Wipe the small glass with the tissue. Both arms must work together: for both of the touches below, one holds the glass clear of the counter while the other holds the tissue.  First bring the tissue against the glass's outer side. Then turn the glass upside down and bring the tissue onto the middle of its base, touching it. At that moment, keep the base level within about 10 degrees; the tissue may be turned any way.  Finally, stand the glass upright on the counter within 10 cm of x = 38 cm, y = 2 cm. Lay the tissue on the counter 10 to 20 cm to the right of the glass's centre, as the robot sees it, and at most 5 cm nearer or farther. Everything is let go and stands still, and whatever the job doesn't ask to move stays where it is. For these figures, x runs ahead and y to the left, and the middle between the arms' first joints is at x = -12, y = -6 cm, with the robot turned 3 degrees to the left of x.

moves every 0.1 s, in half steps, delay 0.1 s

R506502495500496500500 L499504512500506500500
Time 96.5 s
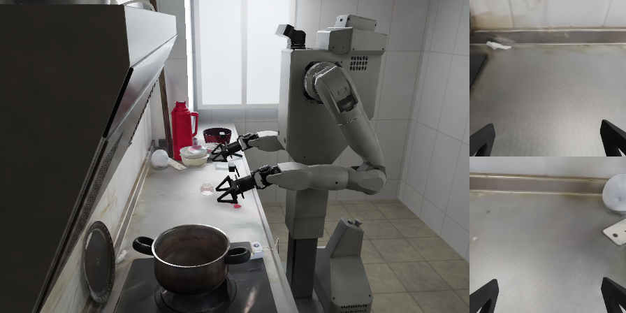C520 R472664690408539491489497599089e631649702 L484659566407536491490499600089e642649588

R513500487500494500500 L501508521498512499500
R529508479500486497477 L500516550498526499500
R543514473499480494477 L498522569498536499500
R562522462500472490489 L496532590498548496500
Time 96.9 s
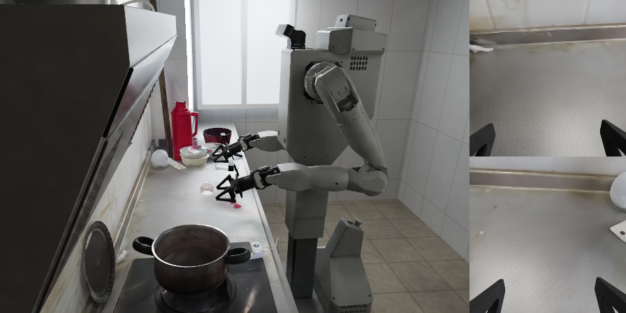C520 R476667687411542483481498598064e634647706 L484662577407536508508499600089e642649581

R571524453503468490500 L494534601495554496500
R579528449503466490500 L491530604496554499500
R580528451502466491500 L489530600496550499500
R580528451502470491500 L488532594496544499500
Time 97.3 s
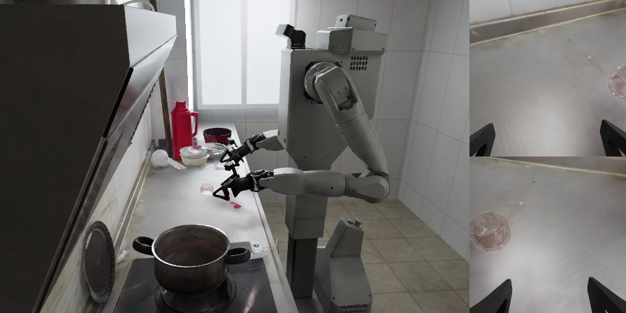C520 R490672678420548464459500591065e641641717 L483669600418539542545498589089e636650567

R580528451503472492500 L487528596496540499500
R575526451505474494500 L487526593496536499500
R571524456505476494500 L485526592497536500500
R558518464502482497500 L486522577496530502500
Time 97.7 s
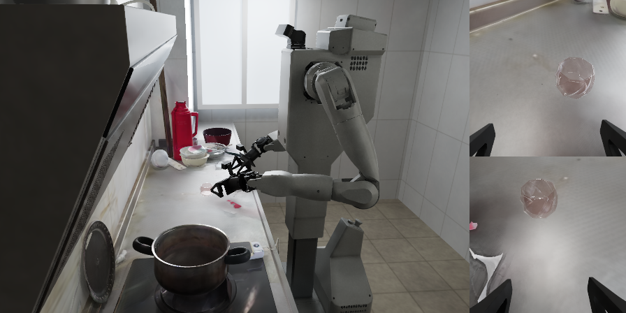C520 R505679669430554452444500583065e646634725 L483675622434540564569498573089e625653560

R549512469501484498500 L486520565496524502500
R535508477501488498500 L489514544497516500500
R522504484501492498500 L491508528499510502500
R510498490 L494504508
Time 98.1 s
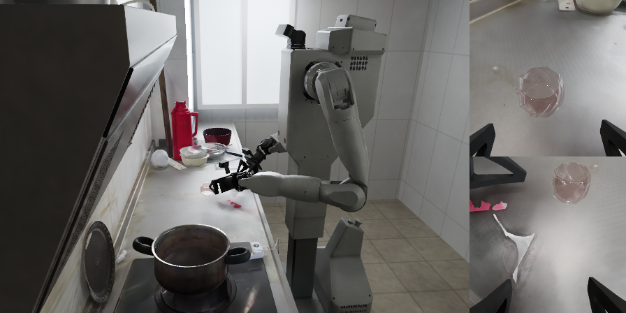C520 R511681665435555448438501578065e647631730 L481678633443540572578499562089e616654559

R506496492e499494512 L496502499
R504496495e499496512
R502496497
R502494497
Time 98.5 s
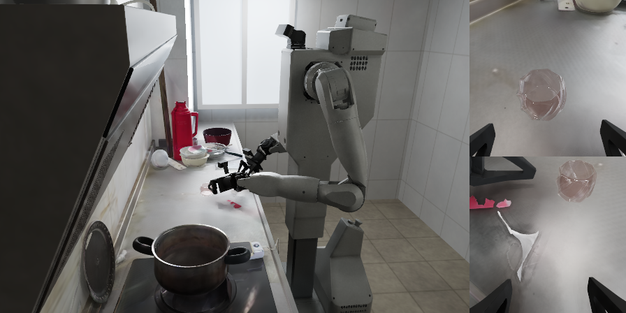C520 R512681664436556447437501577065e647631731 L480678633443540571578500562089e615655559

R502494497
R502496497
R502498497
hold
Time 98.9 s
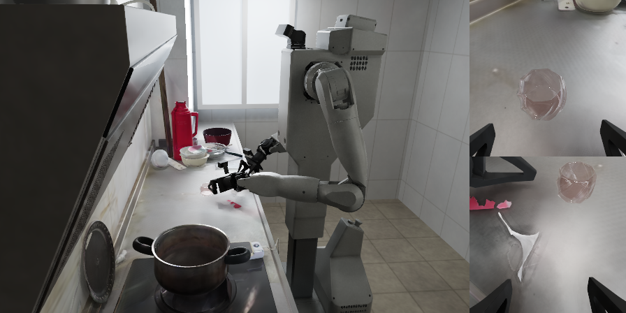C520 R512681664436555447437501577065e647631731 L480678633443541571578500562089e615655559

hold
hold
R499504492 L492508507
R498508483 L483516515
R495520464500504500500 L468528529
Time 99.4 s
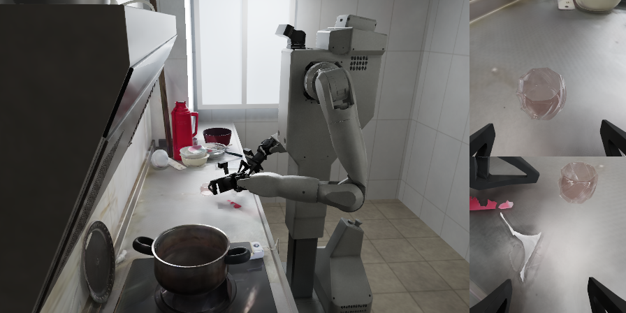C520 R513681662436555446436501577065e647631730 L480680634444541572578500562089e613655560

R488530450502506501500 L452528536
R487534445499506502500 L450528542
R481530455 L454526543
R477528475e474524485 L462522539
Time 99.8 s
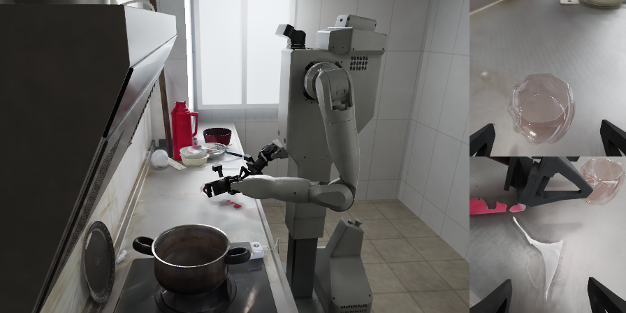C520 R512687652434555448438500579065e645635724 L472687642443541572578500562089e606657566

R475524483e471522495 L466520535
R479516491 L476512522
R485512496 L485506513
R492506497 L492502504
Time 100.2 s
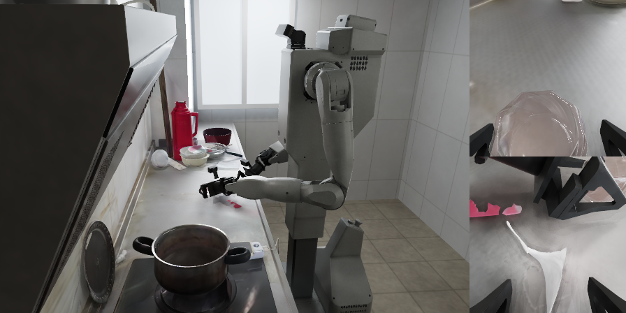C520 R508691650433554449439499579065e642638722 L467690647443541572578500562089e601659571

R497502498
hold
hold
hold
hold
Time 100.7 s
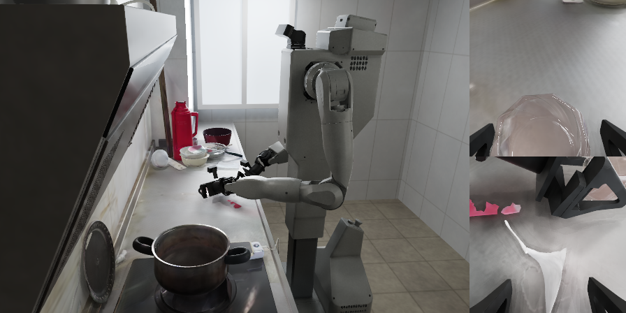C520 R508691650433554449439499579065e641639722 L467690647443541571578500562089e600659571

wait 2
R502504501 L497500498
R503508502 L494500495
R503512500 L494500495
R503516500 L495498496
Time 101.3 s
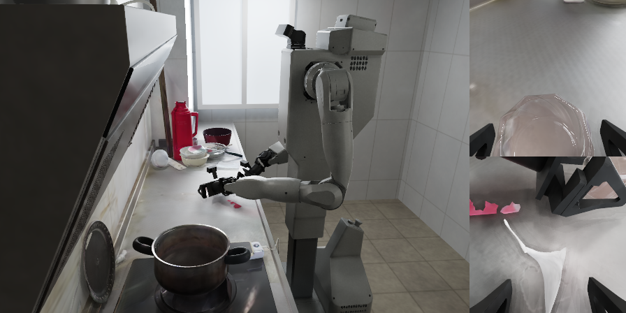C520 R508692650433554449439499579065e641639722 L466690647443541571578500562089e600659571

R502514501
R500514500
R500500500 L500500500
R500500500
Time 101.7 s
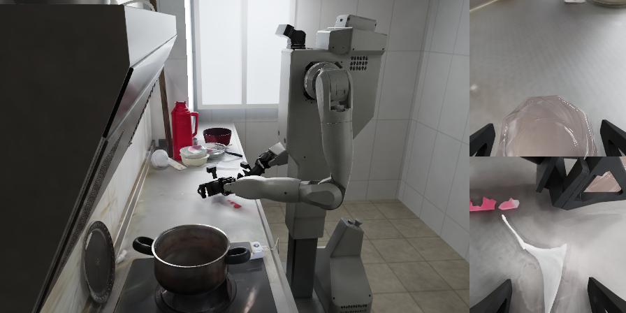C520 R508694650433553449439499579066e641639722 L466690647443541571578500562089e599659571

hold
hold
R500500500500500500460 L500500500500500500462
R500500500500500500460 L500500500500500500462
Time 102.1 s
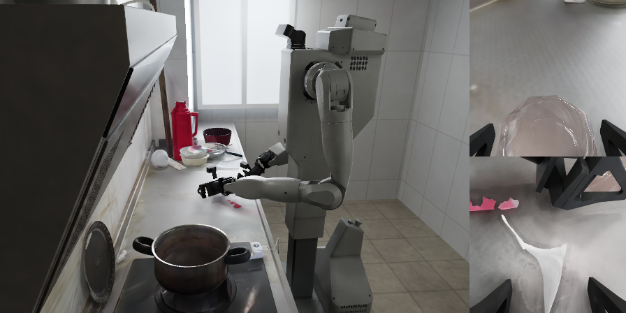C520 R508694650433554449439499579052e641639722 L466690647443541571578500562076e599659571

R500500500500500500460 L500500500500500500476
R500500500500500500469 L500500500500500500483
R500500500500500500484 L502500501500500500483
R500500500500500500484 L500500500500500500483
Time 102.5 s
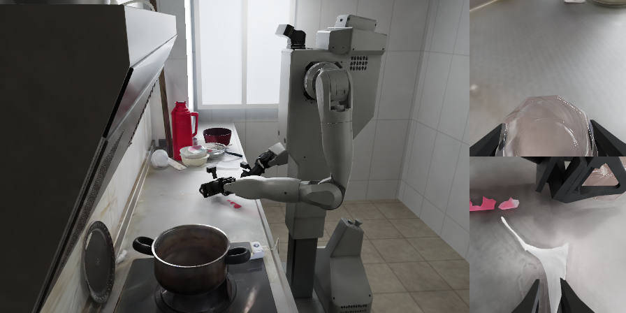C520 R508694650433554449439499579017e641639722 L466690647443541571578500562069e599659571

R502492501500500500484 L500498500
R500484503 L500496500
R501478506 L500490500
R502472504 L500486500
R496478505500496500490 L501476496
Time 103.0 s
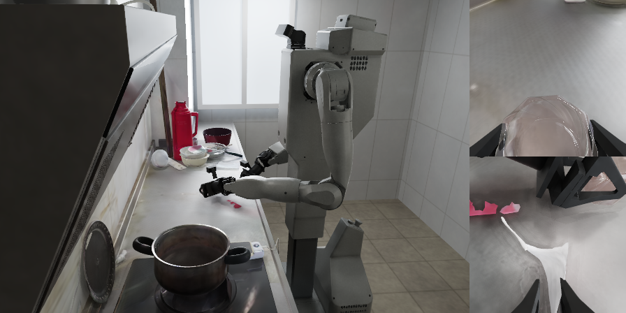C520 R508690650433554449439499579017e640639723 L466690647443542571578500563069e599659571

R489486504500490500490 L500470490499502502490
R465480506500474500490e434516560 L499466482499506502490
R438468508500462503490 L496466472499506502490
R420462512504460505490 L491462463502506501490
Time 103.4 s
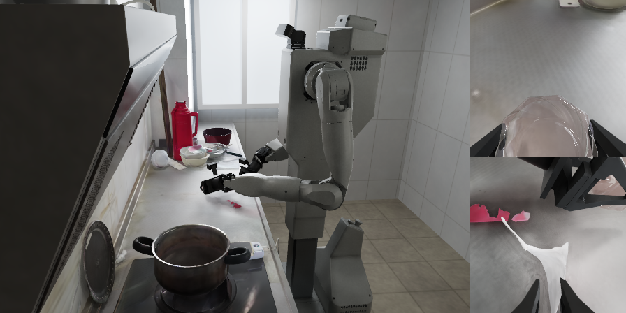C520 R504686649444554437427503568017e632641730 L467685645446542573580500560069e599658568

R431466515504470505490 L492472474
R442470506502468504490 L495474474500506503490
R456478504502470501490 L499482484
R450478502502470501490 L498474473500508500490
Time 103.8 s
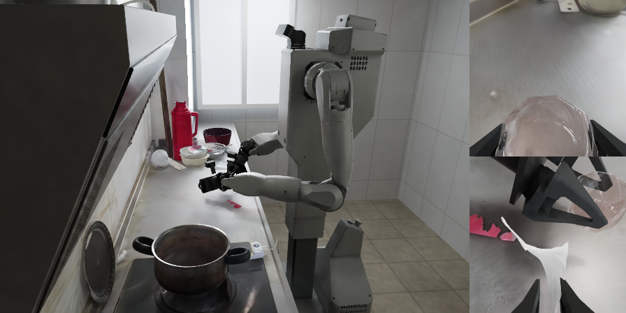C520 R493681650458554427413501550017e612644741 L467680641449541575583500556069e597657564

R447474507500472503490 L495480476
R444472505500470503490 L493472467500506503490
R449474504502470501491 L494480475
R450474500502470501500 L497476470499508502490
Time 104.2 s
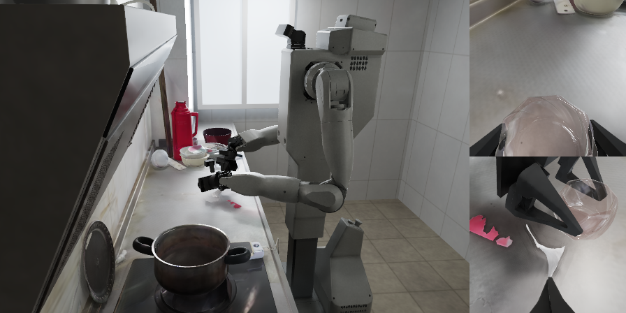C520 R485677650475554420405501531000e593644747 L466677636452542577585499553069e596656559

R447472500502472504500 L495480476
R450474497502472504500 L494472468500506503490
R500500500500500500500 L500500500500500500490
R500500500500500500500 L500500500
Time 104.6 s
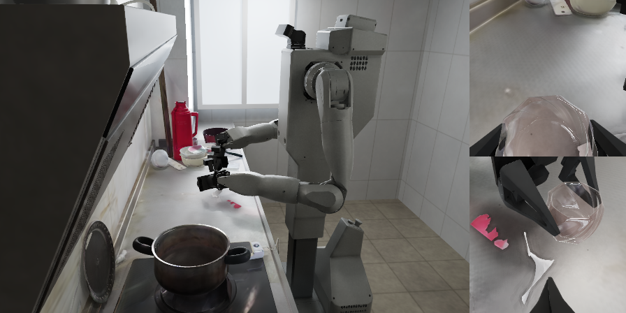C520 R475672650485554417402498517000e580643749 L466675631454542578586500551069e594655556

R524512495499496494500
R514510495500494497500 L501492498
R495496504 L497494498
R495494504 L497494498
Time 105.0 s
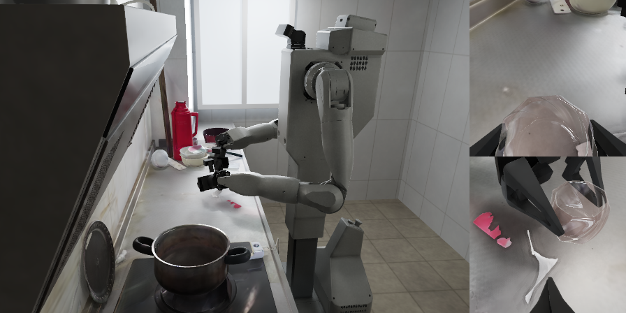C520 R479674649488555417401501515000e580643749 L466676633455542578586499550069e594655556

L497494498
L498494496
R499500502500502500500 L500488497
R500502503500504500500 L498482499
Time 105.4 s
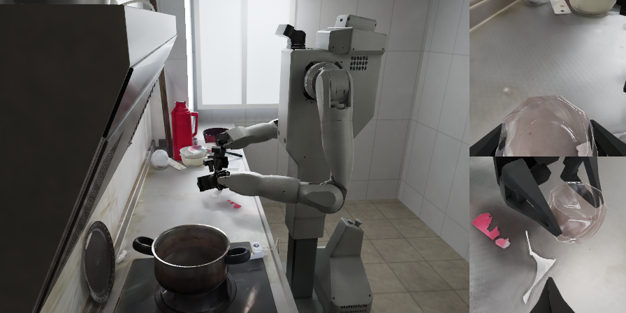C520 R479674649487555417401501515000e581643749 L466675632455542578586499550069e594655555

R507508510500516500540 L498470489502504501490
R516518515500526500540 L497460475502508501490
R533534513500534497540 L493460450500512503490
R543546510498540496537 L490464434499514504490
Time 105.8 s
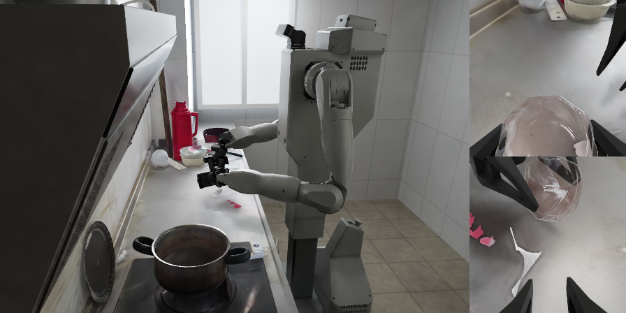C520 R477676654471555421406498533042e588644748 L466668628459541581589499546069e593654551

R538552489498532496524 L492478444498512503490
R532556471498524496511 L493490460499508502490
R511548456498512499500 L498496483
R502544451
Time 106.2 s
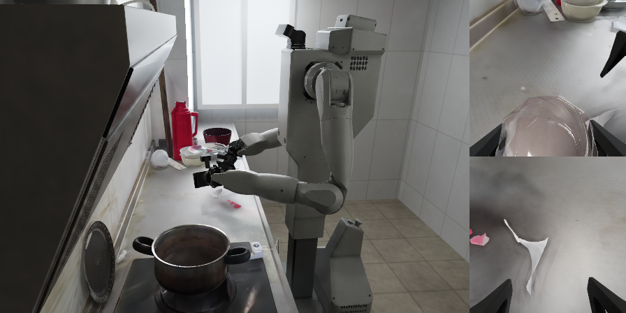C520 R483685650458554427413499549065e601647741 L465665619463541583591500540069e590651545

R492538461
R485526473
R487516485
R491510488
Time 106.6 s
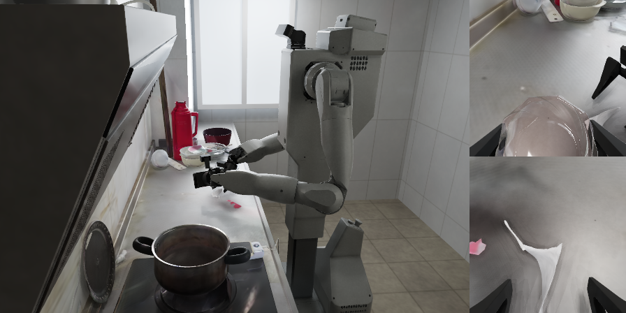C520 R481692644458554427413499549065e600650735 L465665619463541584592500540069e589651544

R499504492
R502502494
R501502496
hold
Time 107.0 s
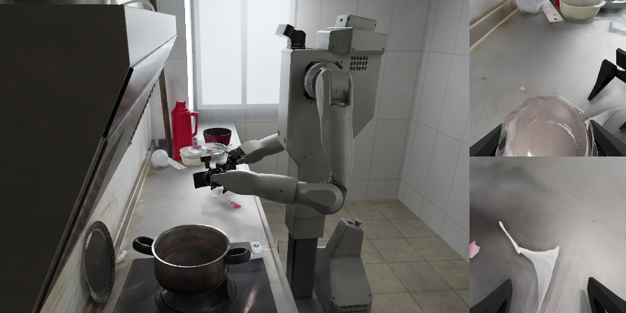C520 R481692644459554427413499549065e599650734 L465665619463541584592500540069e589651544

hold
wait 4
R502502494
R504504491
R507506488
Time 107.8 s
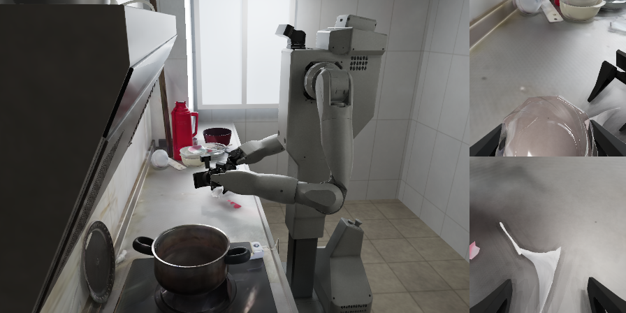C520 R481693642459554427413499549065e599650734 L465665619463541584592500540069e589651544

R503510492
R501514498
R499514502
R500516503
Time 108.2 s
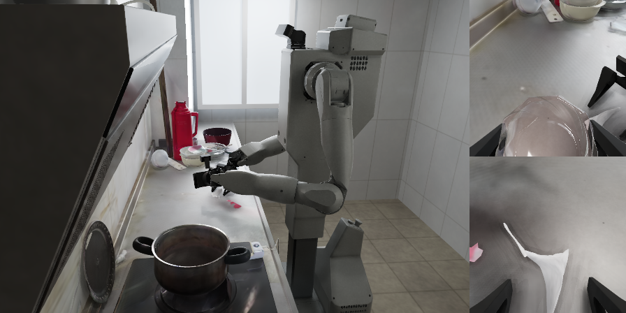C520 R482694641458553426413499549065e599651733 L465665619463541584592500540069e589651544

R500500500500500500500
R500500500
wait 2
R502502501500500500495
R502502501500500500495
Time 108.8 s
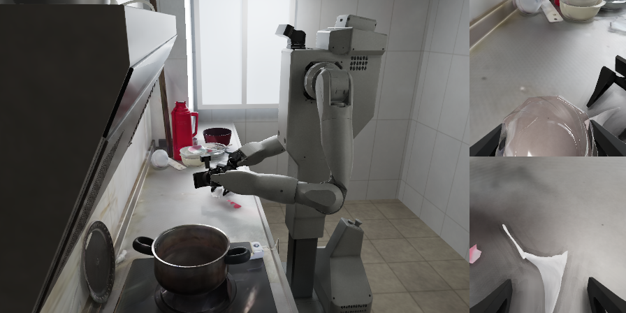C520 R481694641458553426412499548064e599651733 L465665619463541584592500540069e589651544

R500500500500500500490
R500500500500500500490
R502500501500500500490
R500500500500500500490
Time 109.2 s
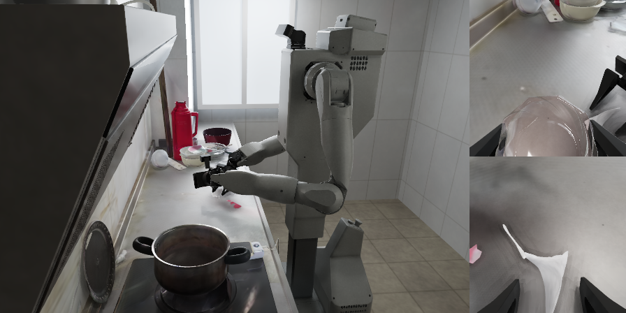C520 R481694641458553426412499548049e599651733 L465665619463541584592500540069e589651544

R500500500500500500490
R500500500500500500490
R500500500500500500490
R499500502500500500490
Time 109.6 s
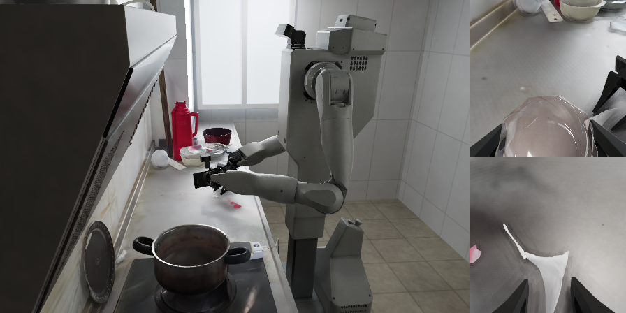C520 R481694641458553426412499548032e599651733 L465665619463541584592500540069e589651544

R500500500500500500490
R500500500500500500490
R500500500500500500490
R500500500500500500490
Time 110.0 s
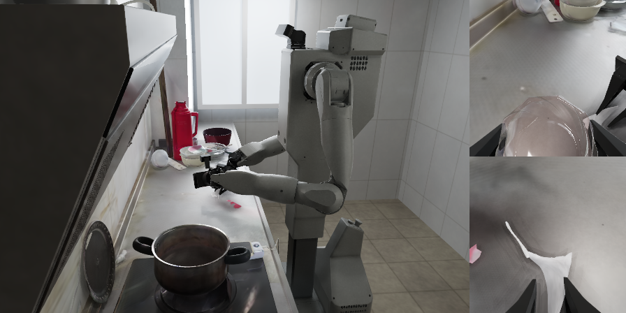C520 R481694641458553426412499548023e599651733 L465665619463541584592500540069e589651544

R500500500500500500495
R500492503500500500495
R500486503500500500495
R494472505501492498505
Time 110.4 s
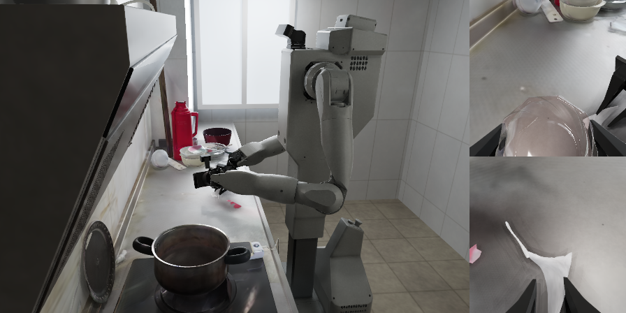C520 R482694641458553426413499549023e598651734 L465665619463541584592500540069e589651544

R486456505500484500500
R466444509500470503500
R466456509500478503500
R457454510502474504500
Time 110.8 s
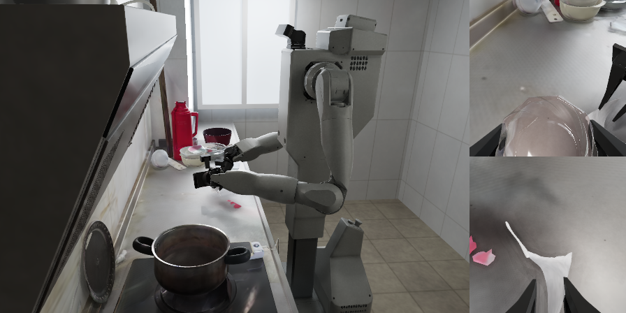C520 R478685641470553421406499535023e590649737 L465665619463541584592500540069e589651544

R478474506502480501500
R474470501500472500500
R471468505502476501500
R460462507502472501500
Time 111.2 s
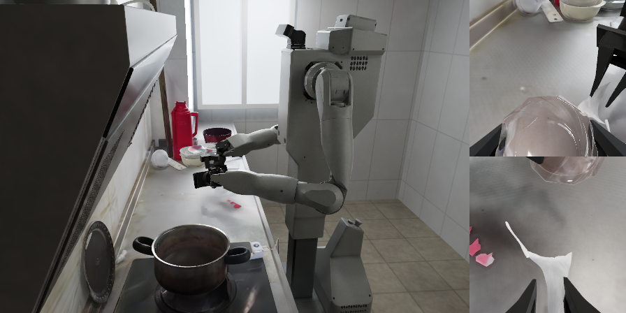C520 R475681641485554417402501518023e577647741 L465665619463541584592500540069e589651544

R465464506500474503500
R463462499500472503500
R470470500500474503500
R470470497502472501500
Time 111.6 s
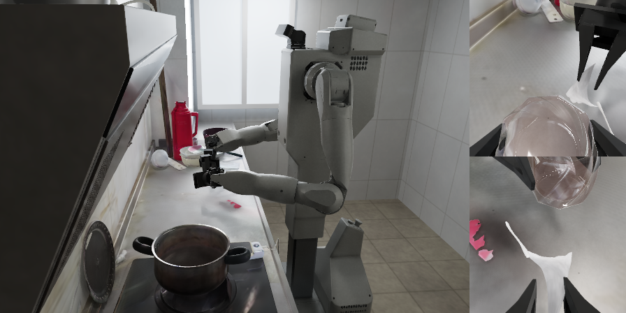C520 R470674641502554416400501498023e563645742 L465665619463541584592500540069e589651544

R470470500500476503500
R464466495499472502500
R474472495500476500500
R470472490502474501500
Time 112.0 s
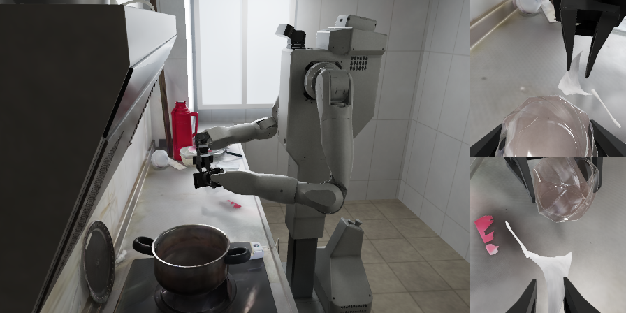C520 R465670641517555418402502480023e550642740 L465665619463540584592500540069e589651544

R476472489499478502500
R479472479499480502500
R483476477499480502500
R493486477499484502500
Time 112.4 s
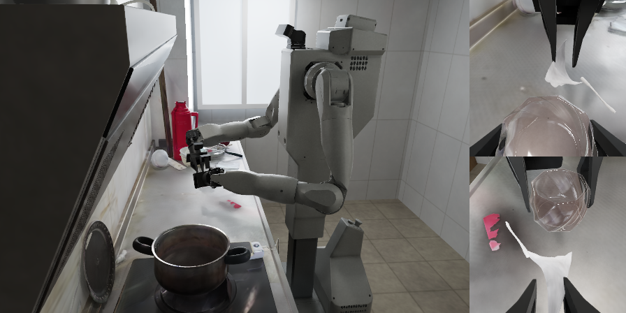C520 R462666639530555422406501465023e540639737 L465665619463540584592500540069e589651544

R496488479499494502500
R500494490e491492506
R505502496e496494509
hold
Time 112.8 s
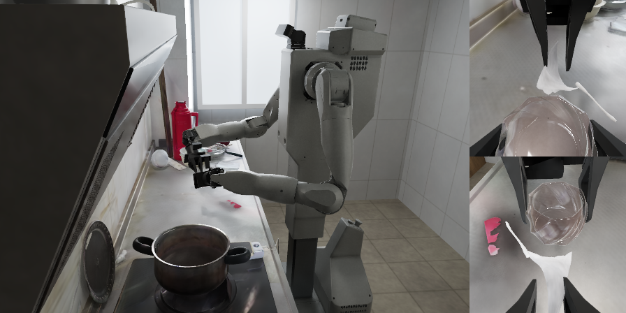C520 R463665634533554422408501462023e537638734 L465665619463540584592500540069e589651544

R495496506
R495496506
R496496505
R499498502
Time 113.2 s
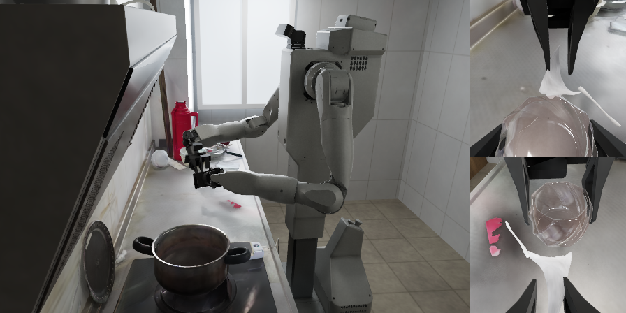C520 R462665635532554422407501462023e537638735 L465665619463540584592500540069e589651544

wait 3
R504498495
R507498490
R508498489
R508502489
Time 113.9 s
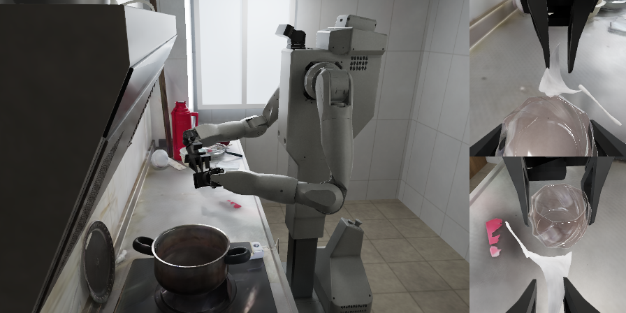C520 R462664634532555422407501463022e537638735 L465665619463540584592500540069e589651544

R508502486
R507502485e495496504
R508502483e495496504
R509502484
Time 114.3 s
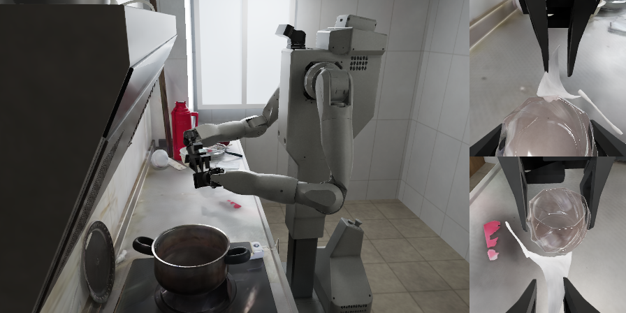C520 R464665632532555423407501462022e537638735 L465665619463541584592500540069e589651544

R503498490
R504498485
R506498482
R505496484
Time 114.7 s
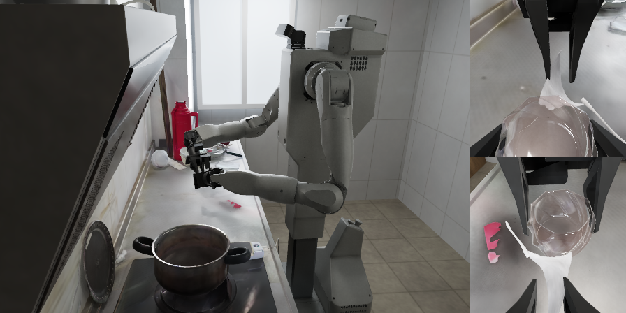C520 R464665631531555423407501463022e536638735 L465665619463541584592500540069e589651544

R507498480
R509498474
R500500500500500500500
R500500500
